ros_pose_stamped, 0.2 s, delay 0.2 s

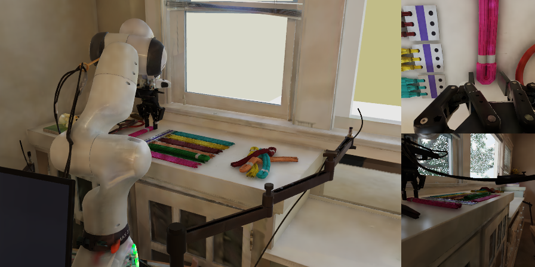R 694 147 17, -1 0 -100, 29 96 -1, 42. Camera -790 -459 513, 92 24 -32, 25 -97 1
pose: {position: {x: 0.6939, y: 0.1465, z: 0.0173}, orientation: {x: -0.149, y: -0.989, z: 0.002, w: 0.004}}
gripper: {position: 0.0419}

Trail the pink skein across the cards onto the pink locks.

pose: {position: {x: 0.6816, y: 0.1520, z: 0.0144}, orientation: {x: -0.151, y: -0.988, z: 0.001, w: 0.001}}
gripper: {position: 0.0423}
